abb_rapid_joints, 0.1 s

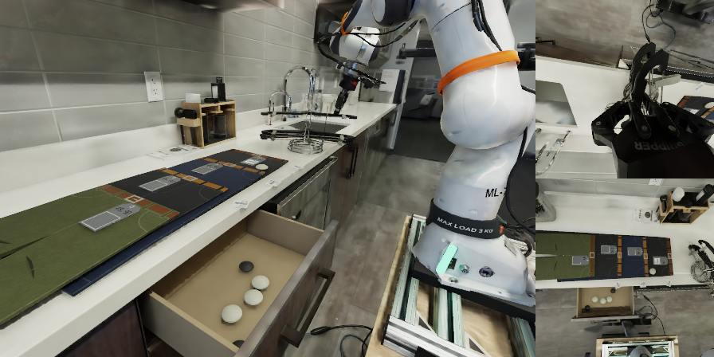R joints -20 29 -38 -91 36 117 -82, 479 -518 368, 25 5 -97, -19 98 0, 23. Camera 80 649 523, 50 -78 -37, -83 -55 3
MoveAbsJ [-20.4,28.6,-38.1,-90.7,35.7,116.6,-82.0], vmax, fine, tool0;
g_MoveTo 23.3;

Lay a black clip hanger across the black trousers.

MoveAbsJ [-20.5,28.2,-38.3,-90.5,35.7,116.2,-81.9], vmax, fine, tool0;
g_MoveTo 4.2;
